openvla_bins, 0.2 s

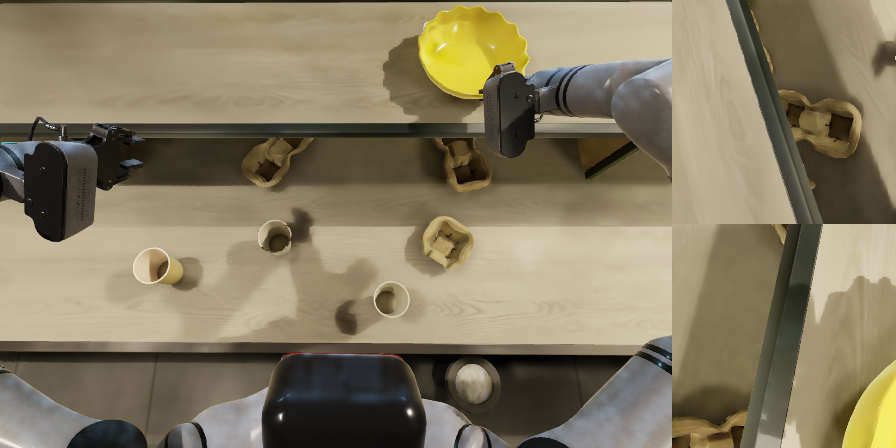R 257 -222 615, -15 -32 93, -21 -91 -35, 6. L -304 -106 539, 23 -29 93, -30 89 35, 32. Camera 858, -1 -29 -96

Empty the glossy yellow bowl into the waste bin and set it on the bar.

128 127 128 128 128 128 0 128 128 128 128 128 128 126
